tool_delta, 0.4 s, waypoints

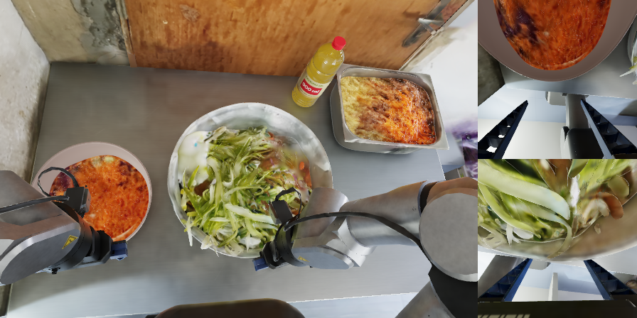R 231 777 49, 3 99 -10, 96 0 28, 101. L -181 699 35, 2 99 -10, 98 0 19, 100. Camera 876, 15 92 36, 99 -16 0

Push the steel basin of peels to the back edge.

R521502504499500500499 L500500500500500500501
